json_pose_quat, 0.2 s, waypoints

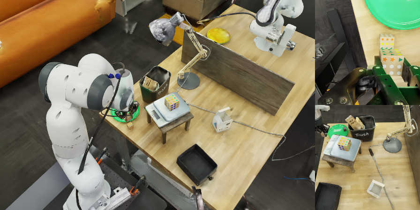R 389 138 113, -3 0 -100, 96 -28 -3, 29. Camera -133 -480 1295, 47 37 -80, 62 -78 0
{"arm": {"position": [0.389, 0.138, 0.113], "rotation": [0.010, -0.801, -0.598, 0.013], "gripper": 0.029}}

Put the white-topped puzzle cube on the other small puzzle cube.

{"arm": {"position": [0.397, 0.143, 0.112], "rotation": [0.002, -0.806, -0.592, 0.003], "gripper": 0.000}}
